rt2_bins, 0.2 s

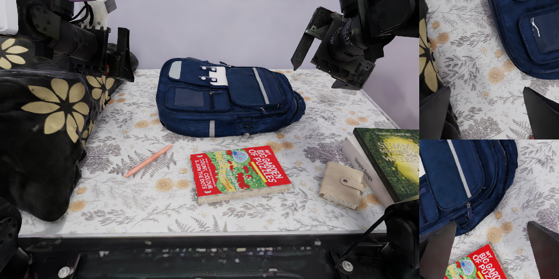R 324 -239 204, 83 -14 -55, -34 -90 -29, 87. L 396 213 170, 77 -29 -56, -33 -94 4, 87. Camera -168 2 437, 76 -2 -65, -2 -100 1

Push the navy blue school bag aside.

0 128 128 128 128 128 128 0 140 127 118 137 125 103 0
